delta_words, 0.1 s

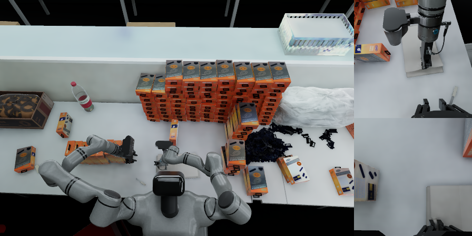R -135 1317 453, -29 95 15, 96 28 7, 9. L -267 1169 447, 35 93 13, -9 17 -98, 25. Camera 1372, -1 85 52, 100 2 0

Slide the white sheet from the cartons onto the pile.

R left 5 down 7 away 2 cw 2 tipleft 2 close 9 L right 0 open 1
